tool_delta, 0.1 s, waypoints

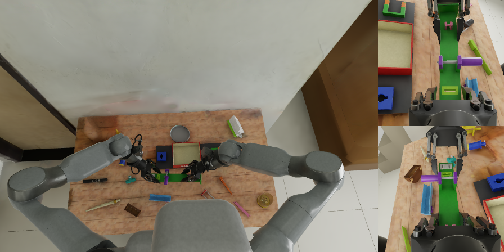R -29 1163 296, -67 72 -18, 4 28 96, 40. L -140 1176 298, 55 80 -26, -3 -28 -96, 52. Camera 1272, 0 90 44, 100 0 0

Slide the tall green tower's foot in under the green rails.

R501500500500500500460 L502501506500501499499
